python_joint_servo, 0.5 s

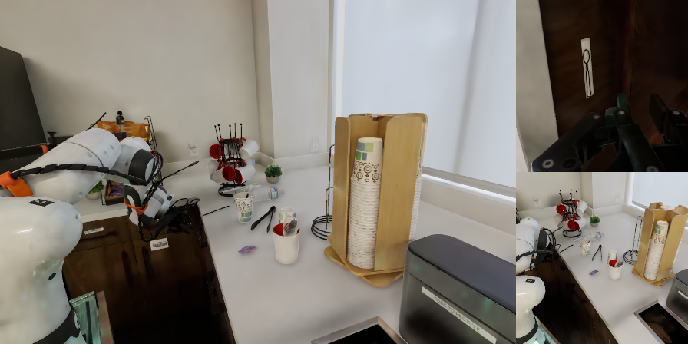R joints 46 69 17 -71 -79 130 35, 494 593 -83, 64 -10 -76, -73 24 -64, 27. Camera 135 -560 521, 55 79 -27, 81 -58 -6
arm.servo_j([0.808, 1.206, 0.294, -1.237, -1.386, 2.265, 0.616])
arm.gripper.move(0.027)

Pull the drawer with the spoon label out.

arm.servo_j([0.825, 1.213, 0.278, -1.214, -1.397, 2.248, 0.602])
arm.gripper.move(0.028)
